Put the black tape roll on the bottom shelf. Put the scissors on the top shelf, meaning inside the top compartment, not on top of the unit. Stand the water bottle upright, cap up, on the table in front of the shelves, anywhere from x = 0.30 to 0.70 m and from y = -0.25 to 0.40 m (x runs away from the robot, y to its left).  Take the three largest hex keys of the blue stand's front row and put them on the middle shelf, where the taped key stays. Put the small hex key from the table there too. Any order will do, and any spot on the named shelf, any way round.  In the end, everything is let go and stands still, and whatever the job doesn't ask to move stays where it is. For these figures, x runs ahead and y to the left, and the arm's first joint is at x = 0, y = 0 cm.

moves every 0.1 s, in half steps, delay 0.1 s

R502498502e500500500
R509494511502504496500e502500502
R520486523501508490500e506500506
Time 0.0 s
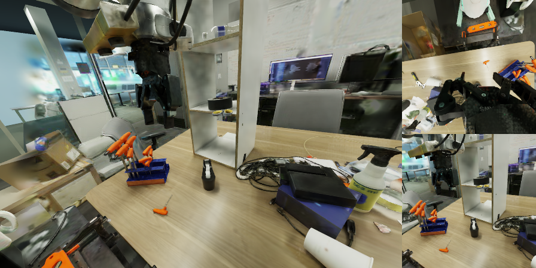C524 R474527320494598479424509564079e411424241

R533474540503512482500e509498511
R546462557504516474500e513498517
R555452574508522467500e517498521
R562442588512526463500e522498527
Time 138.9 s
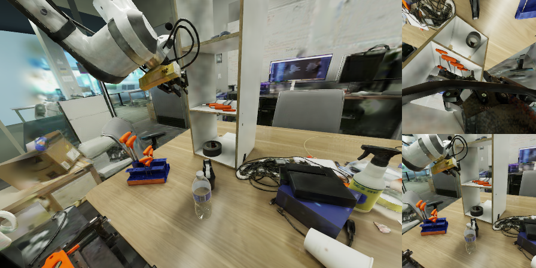C524 R480516401535573559406528521030e426426266

R500498504
R500498504
R500498504
hold
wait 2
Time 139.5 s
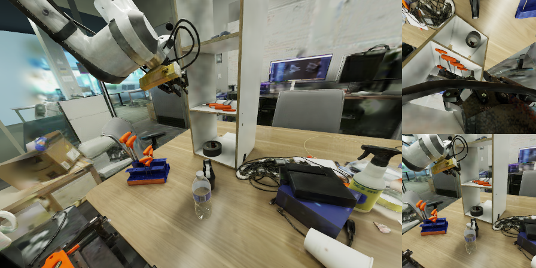C524 R480516402535573559406528521030e426427266

hold
hold
hold
hold
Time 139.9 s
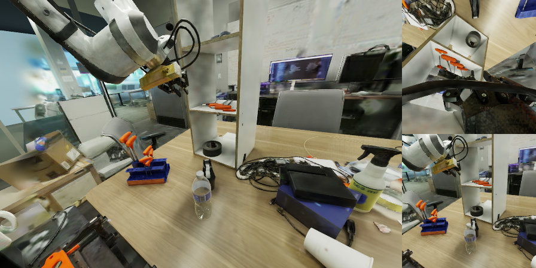C524 R480516402535573559406528521030e426427266

hold
hold
hold
hold
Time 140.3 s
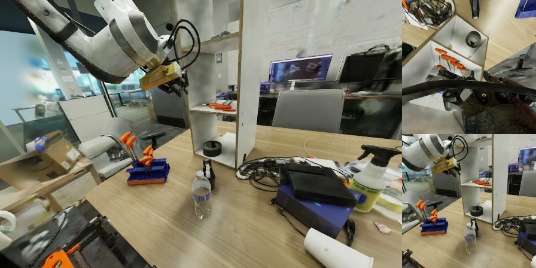C524 R480516402535573559406528521030e426427266

hold
hold
hold
hold
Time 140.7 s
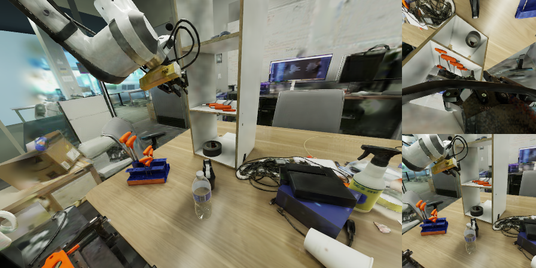C524 R479516402535573559406528521030e426427266

done
